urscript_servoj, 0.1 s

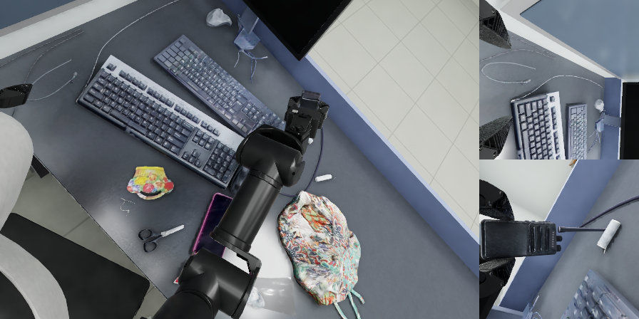R joints -37 -14 3 -74 -162 -38 -15, 750 -381 168, 91 -11 -40, -8 90 -43, 51. L joints 23 23 19 -157 62 73 32, 380 229 173, 81 -12 -58, -14 -99 0, 92. Camera 113 -159 848, 46 -15 -88, 39 -85 35
servoj([-0.6515, -0.2471, 0.0466, -1.2998, -2.8199, -0.6669, -0.2585]) # right
rq_move(113) # right
servoj([0.3951, 0.4031, 0.3401, -2.7479, 1.0874, 1.2748, 0.5551]) # left
rq_move(0) # left

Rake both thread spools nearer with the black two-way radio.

servoj([-0.6446, -0.2482, 0.0383, -1.3186, -2.8213, -0.6901, -0.2632]) # right
rq_move(226) # right
